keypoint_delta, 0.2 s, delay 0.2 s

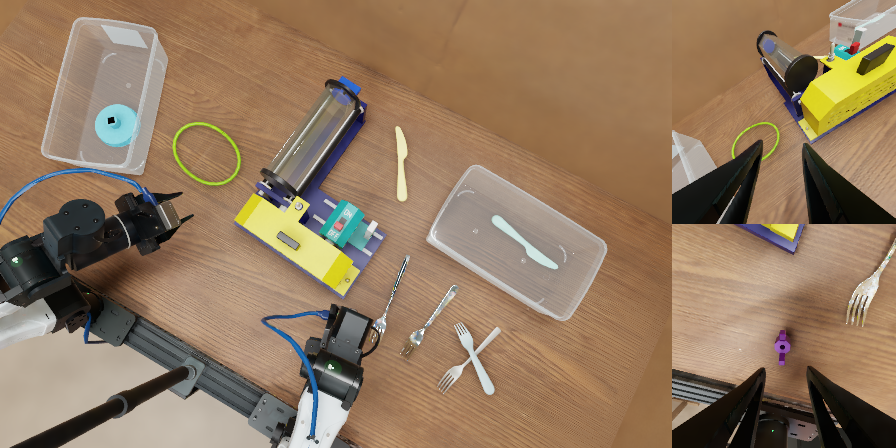R -12 888 -117, -6 100 -2, 98 5 -19, 44. L -273 768 153, 67 56 49, 41 28 -87, 40. Camera 959, 0 99 16, 100 0 0

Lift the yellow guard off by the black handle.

R539434512456482512463503557 L564465510472540444513542446
